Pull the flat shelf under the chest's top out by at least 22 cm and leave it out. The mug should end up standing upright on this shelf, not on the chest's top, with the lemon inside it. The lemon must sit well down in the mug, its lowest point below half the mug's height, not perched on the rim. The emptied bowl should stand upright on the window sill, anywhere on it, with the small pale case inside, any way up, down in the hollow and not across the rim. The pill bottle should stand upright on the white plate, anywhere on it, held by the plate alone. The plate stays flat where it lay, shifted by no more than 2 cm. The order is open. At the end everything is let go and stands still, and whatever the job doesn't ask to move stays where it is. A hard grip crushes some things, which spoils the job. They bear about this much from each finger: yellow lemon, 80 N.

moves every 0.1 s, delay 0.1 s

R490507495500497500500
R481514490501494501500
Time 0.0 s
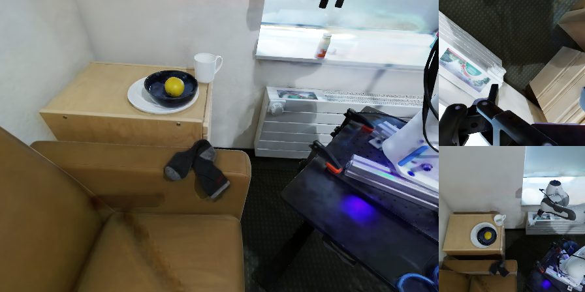C546 R594542444498600492420493440084e640432347

R463527480502489501495
R448538473502485502495
R438546467502482503492
R434550465502481503500
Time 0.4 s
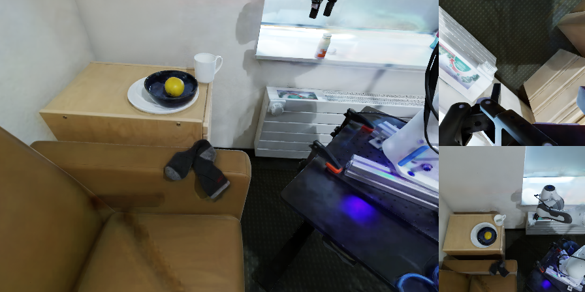C546 R582550437499600493428494431079e637432349

R434551465502481503493
R435550466502481503500
R435550466502480503493
R435549467502480503500
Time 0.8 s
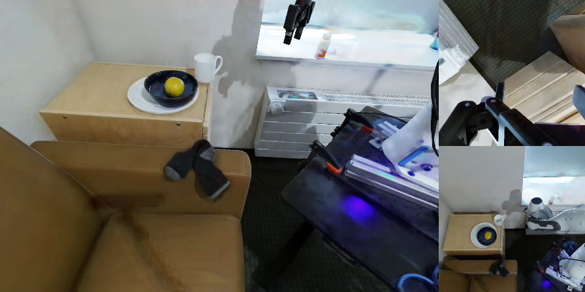C546 R562565426498600496442495418072e627433355

R435549467502480504493
R434549468502480504500
R433549469502480503493
R431549471502481503500
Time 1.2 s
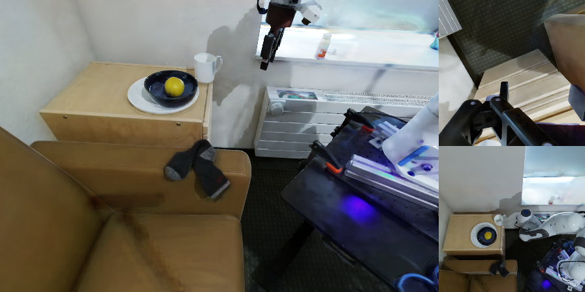C546 R544580414496600498460497408065e613437361

R428549472502481503493
R428550472502480503500
R428551473502480503493
R428551473503480502500
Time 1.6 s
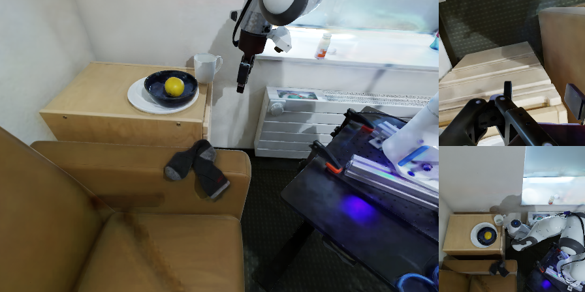C546 R524594403494600499478498403058e597446365

R434553477503482502495
R439554481503484502500
R453555490502489502500
R465555498501493501500
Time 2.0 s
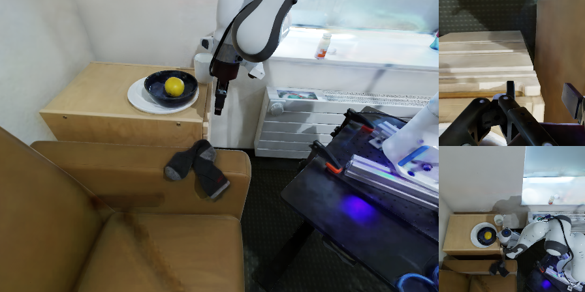C546 R508609395493600500494499400053e583458368

R476547504501496501500
R483539507501497501500
R487523507
R490510506
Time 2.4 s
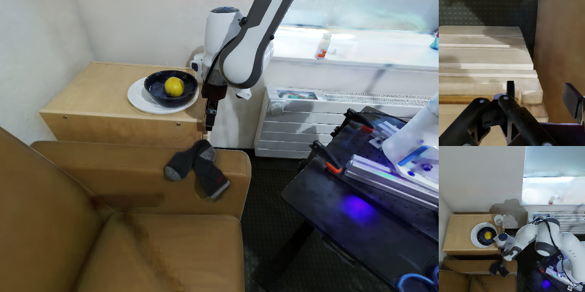C546 R504622394493600499495499400053e575467371

R492500506
R494496505
R495496504
R497497503
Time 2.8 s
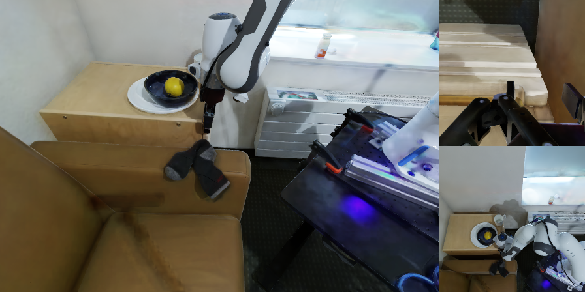C546 R502624395492600500496499400053e573470371

R499498503
R501499502
hold
hold
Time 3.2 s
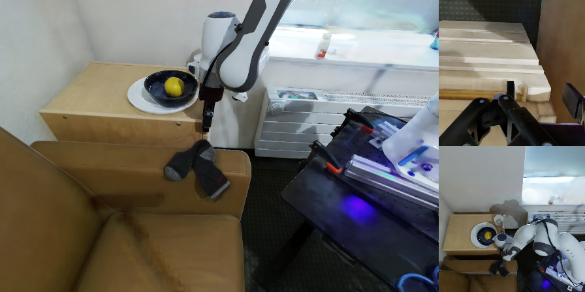C546 R501623396492600500497500400053e573470371

hold
R501499499500500500460
R501499499500500500460
R501499499500500500460
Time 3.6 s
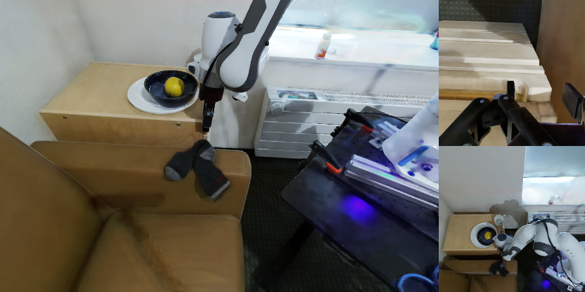C546 R501623396492600500497500400046e573470371

R501499499500500500462
R500500500
hold
hold
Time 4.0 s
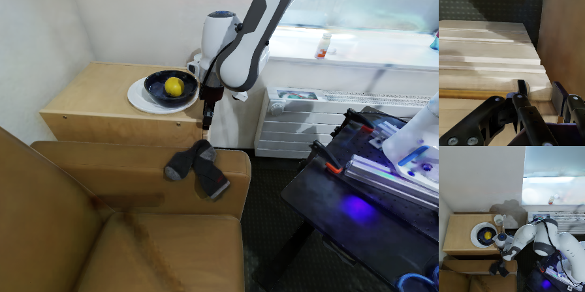C546 R501623396492600501498501400030e573470371

R500500500500500500514
hold
hold
R500500500500500500496
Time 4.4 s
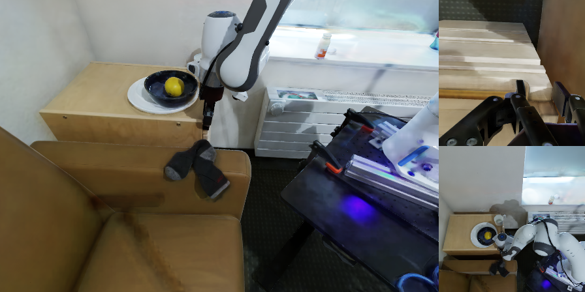C546 R501623396492600501498501400039e573470371

R500500500500500500486
R500500500500500500486
hold
hold
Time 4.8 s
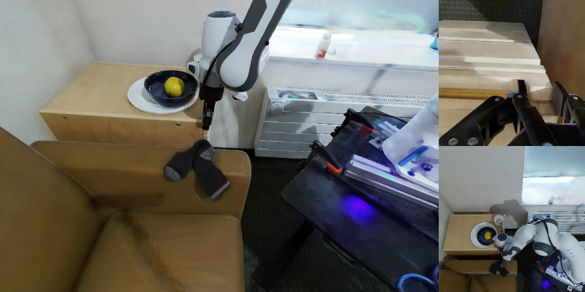C546 R501623396492600501498501400030e573470371

hold
R509500500500500500471
R518500499500500500471
R534500499500500500471
R550500498
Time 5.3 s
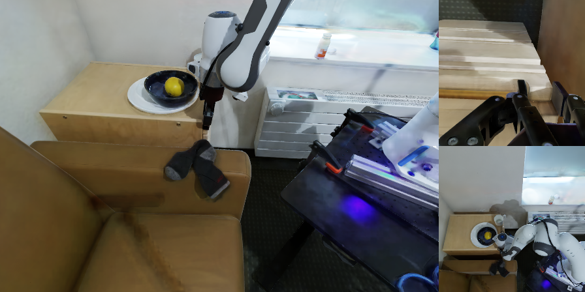C546 R501623396491600501498501400030e573470371

R567500498
R579500497
R584500497499500497490
R586500497499500497490
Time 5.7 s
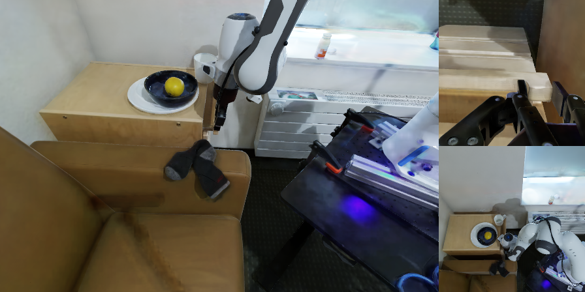C546 R513623396489599502497501400030e577466373

R585500497499500497490
R585500497499500497490
R584500497499500497490
R583500497499500497490
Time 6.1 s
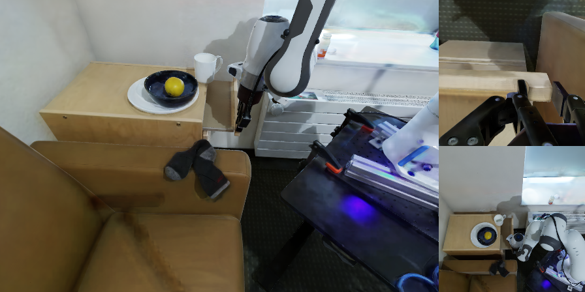C546 R532623395489599502497502400030e583461376

R583500497499500497490
R582500497
R580500497499500497490
R579500498499500497490
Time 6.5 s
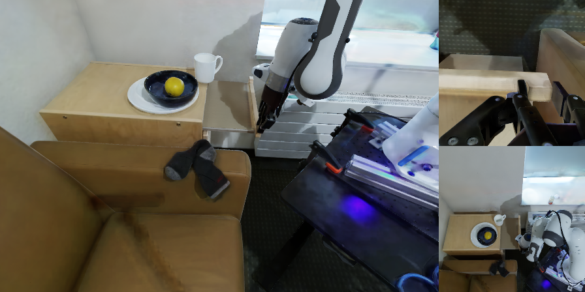C546 R553623395489599502497502400030e589458380

R569500498499500497490
R559500498499500497490
R542501499499500497490
R529501499499500497490
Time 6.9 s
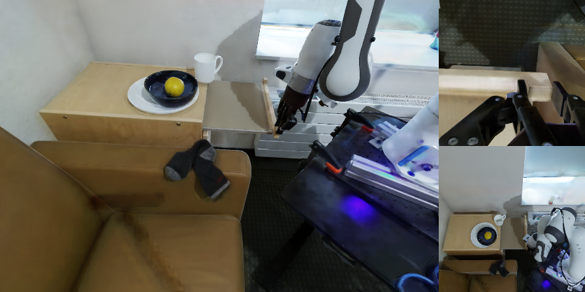C546 R567623394489599502498502400030e592457383

R520501500499500497490
R516501500
R516501500
R516501500
R516501500
R516501500
R508500500499500499517
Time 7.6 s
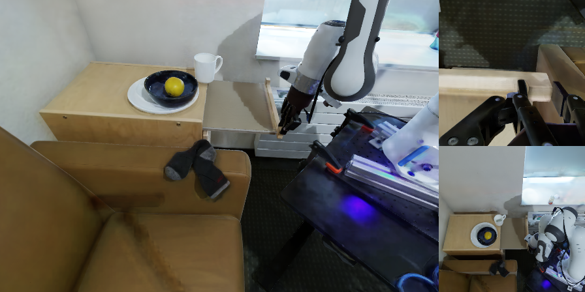C546 R568623394489599502498501400030e593457384

R500500500500500500517
R500500500500500500517
R500500500500500500512
R500487500
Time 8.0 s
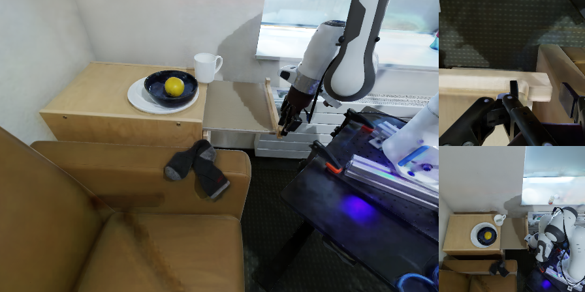C546 R568623394489599502498501400047e593457384

R500474500
R493456507
R488440513
R475436528501500498500
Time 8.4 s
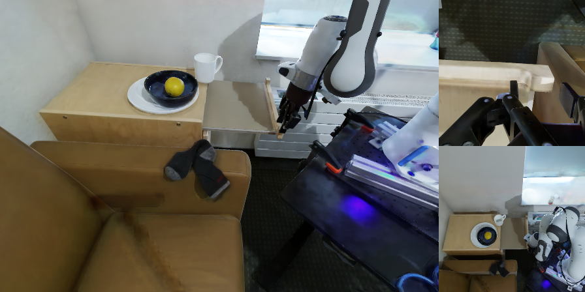C546 R565617396488599501500501400047e598452381

R465438542502501496500
R454447553502501496500
R445457556501501496500
R440466557500500496500
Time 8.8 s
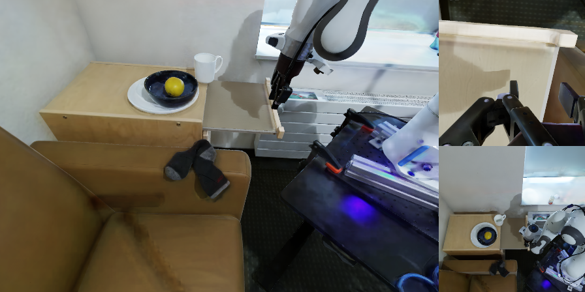C546 R555601408491600503502504400047e609443374

R438472557499500496500
R436475557499500496500
R434478557499499496500
R432481557498498496500
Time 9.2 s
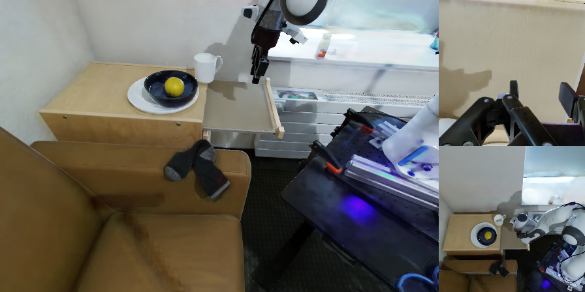C546 R539589425495600506502506400047e609443375

R430483558498498496500
R428486558499498496500
R427489559499498496500
R428500549499498497500
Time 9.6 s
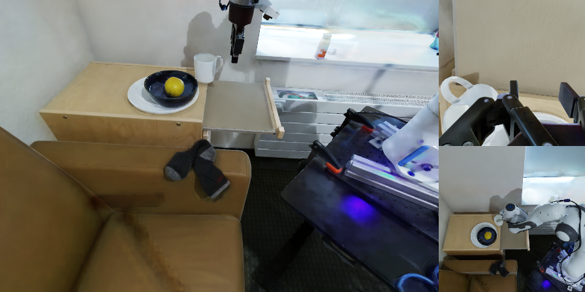C546 R518579444498600506504506400047e601451382

R430510540499499497500
R440519527
R450523518
R467519510
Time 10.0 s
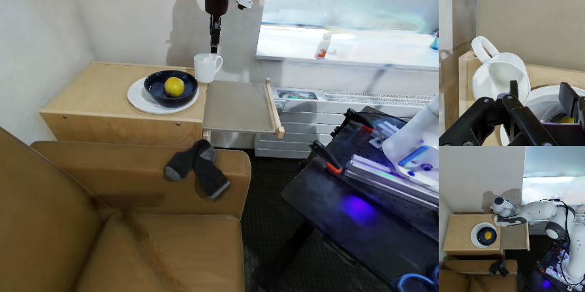C546 R503580452499600506506506400047e593461389

R480512506
R490506503
R494502501
R496501500
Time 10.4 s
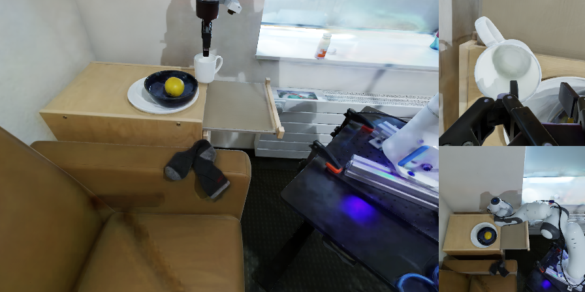C546 R498583455499600505507505400047e588468391

R496502499
R496503499
R496504499
R497504500
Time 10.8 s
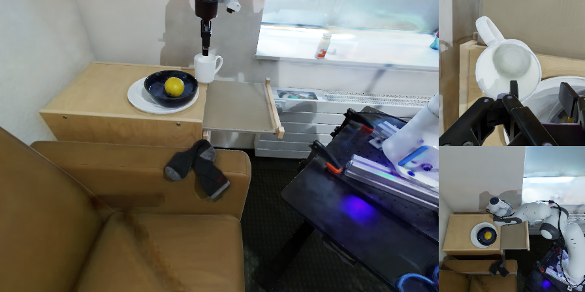C546 R497583454500600505507505400047e588468391

R499502500
hold
hold
R501498500
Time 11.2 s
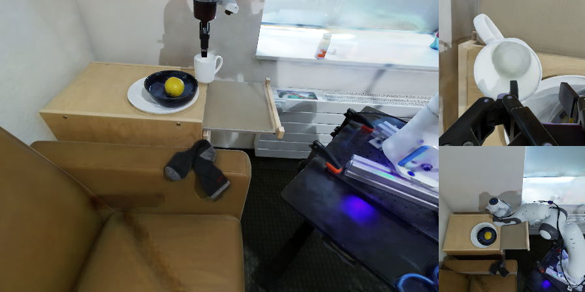C546 R496584455500600505505505400047e587469391

R501498499
R501499499
R501499499
R501499499
R501499499
R501499499
R501499499
R501499499
R501499499
R501499499
R501499499
R501499499
R503508497
R504517495
R505529494
R504538495
R500539499
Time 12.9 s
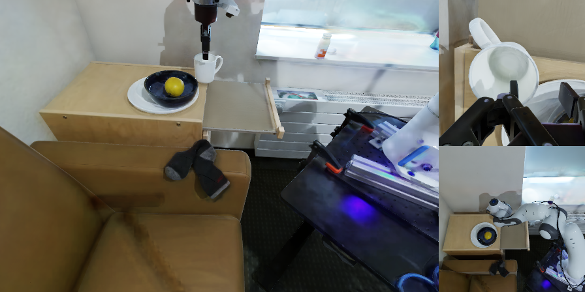C546 R498588453502600504506504400047e587470392

R498537502
R497526504
R496516504
R495508504
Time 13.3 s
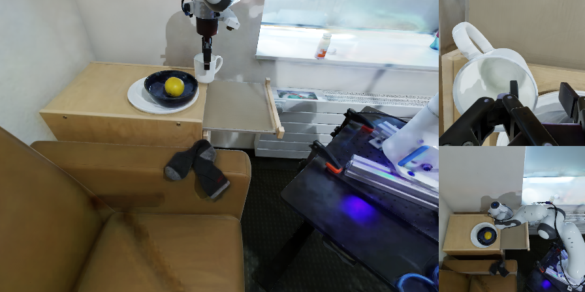C546 R499596452502600504506504400047e585473393

R494504504
R494504504
R494504504
R495505503
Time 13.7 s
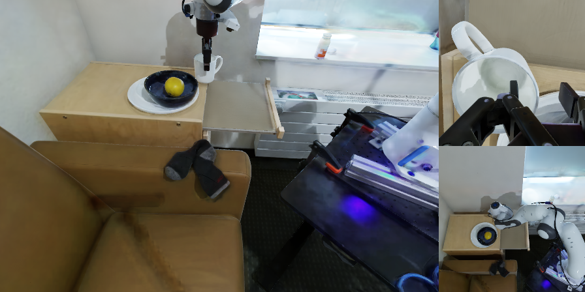C546 R499596453501600504506504400047e585474393

R497505502
R498504501
R499503501
R499501501
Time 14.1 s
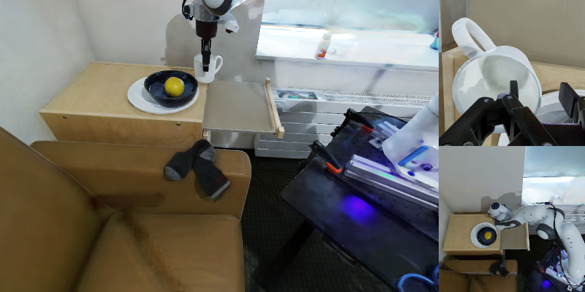C546 R498597453500600505506505400047e585474393

R499499502
R499499501
hold
hold
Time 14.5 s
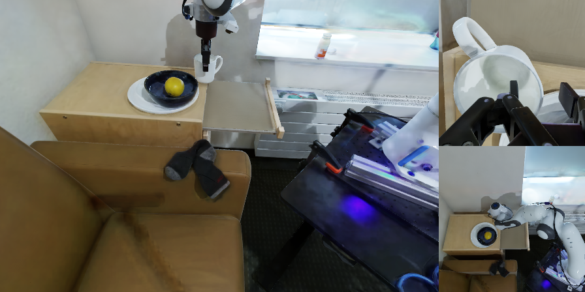C546 R498597453500600506505506400047e585474393

hold
R500500500499499500460
R500500500499499500460
R500500500499499500460
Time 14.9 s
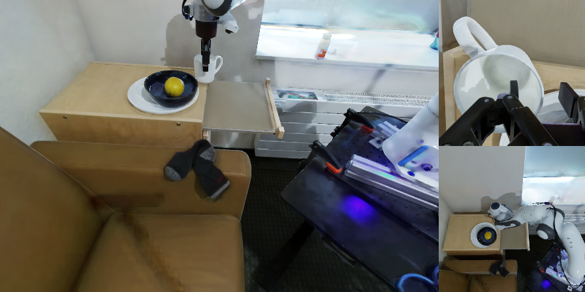C546 R498597453500600506505506400039e585474393

R501500499499499500469
R501500499499499500483
R501500499499499500494
R501500499499499500494
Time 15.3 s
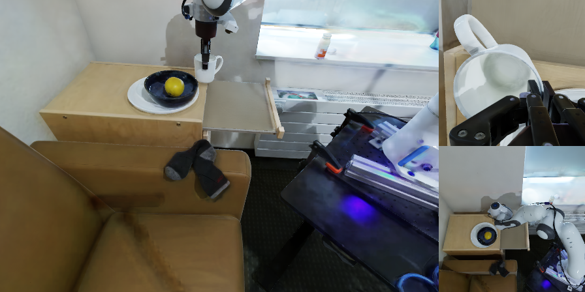C546 R497597454500600506505506400007e585475393

R501500499499499500494
hold
hold
hold
hold
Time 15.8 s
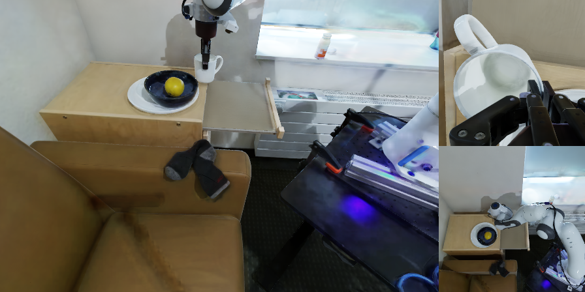C546 R498597454500600505506505400007e585475393

R502487498
R502474498
R514468495
R524463492
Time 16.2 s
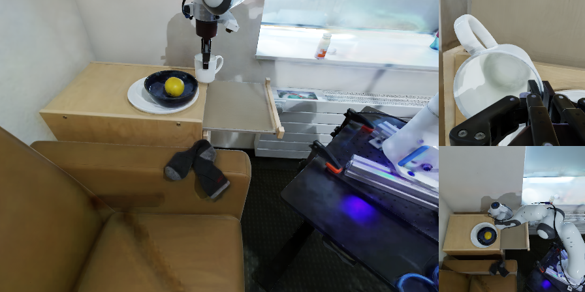C546 R498596454501600504507504400007e586473393

R549468485
R572477476
R586485471
R592491467
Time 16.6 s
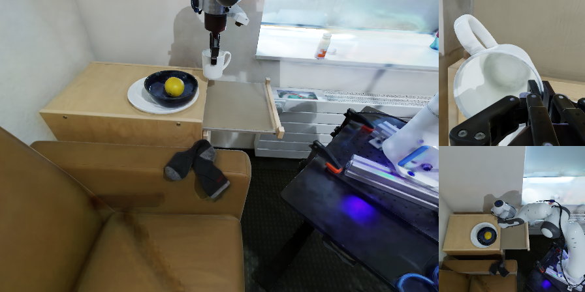C546 R509592453501600504507504400007e591466392

R579500469
R562507473502501502494
R538516481502501502494
R520523488503501502494
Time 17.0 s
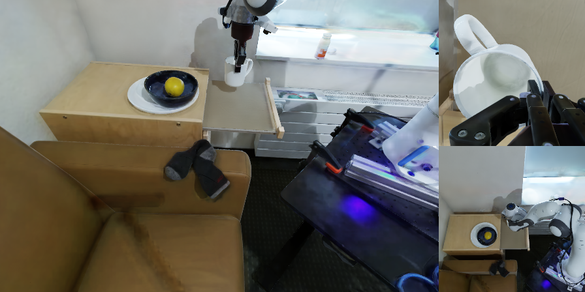C546 R530596446502600502507502400007e600457389

R508521495503501502494
R502519500504500502494
R500514503504500502494
R500508504505500502494
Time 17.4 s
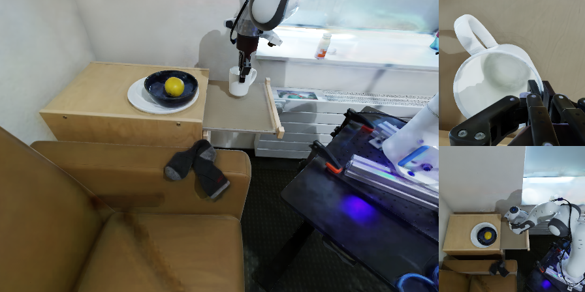C546 R534604443501600501506501400007e599458391

R499503505505501501494
R499500506505501501494
R500502505504501501494
R500504505504501501494
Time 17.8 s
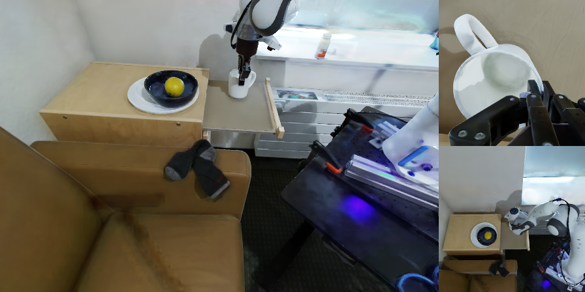C546 R533607443501600502507502400007e598460392

R500504505504501501494
R500504505504501501494
R500504505504501501494
R500504505504502501494
R501503503503502501494
R502502501
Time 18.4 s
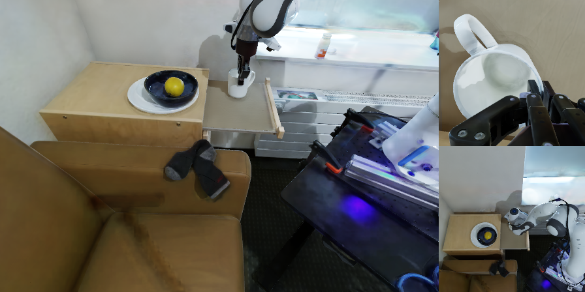C546 R533607444500600505507505400007e597460391

R503502499
R504502498
R504501498
R502501499500500500520
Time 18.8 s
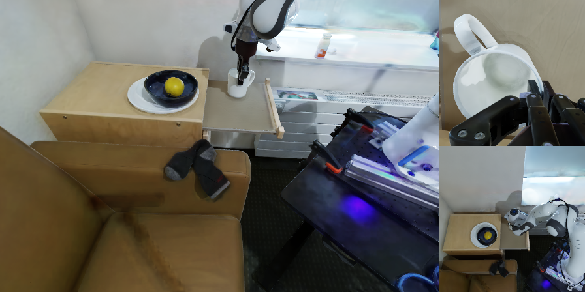C546 R532607444500600505506505400007e597460391

R500500500499499500520
R500487500499499500520
R500473500500499500510
R494454499500495500500
